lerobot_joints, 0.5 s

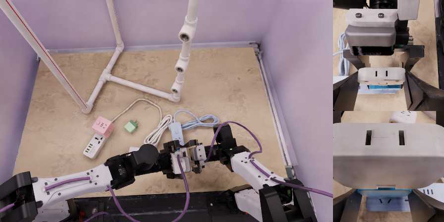R joints 12 72 20 -10 -70 -75, 171 -115 64, -4 95 -30, 96 12 24, 65. L joints -68 87 48 19 10 18, 153 -121 153, 18 -92 -36, -97 -10 -23, 65. Camera -9 -49 909, 41 -2 -91, -5 -100 0
{"right_j1.pos": 11.9, "right_j2.pos": 72.1, "right_j3.pos": 20.0, "right_j4.pos": -9.8, "right_j5.pos": -70.4, "right_j6.pos": -75.3, "right_grip.pos": 73, "left_j1.pos": -67.8, "left_j2.pos": 87.2, "left_j3.pos": 47.6, "left_j4.pos": 18.7, "left_j5.pos": 9.8, "left_j6.pos": 18.1, "left_grip.pos": 73}

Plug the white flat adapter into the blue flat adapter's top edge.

{"right_j1.pos": 11.9, "right_j2.pos": 72.1, "right_j3.pos": 20.0, "right_j4.pos": -9.8, "right_j5.pos": -70.4, "right_j6.pos": -75.3, "right_grip.pos": 58, "left_j1.pos": -67.6, "left_j2.pos": 88.2, "left_j3.pos": 46.3, "left_j4.pos": 20.2, "left_j5.pos": 10.0, "left_j6.pos": 17.9, "left_grip.pos": 57}
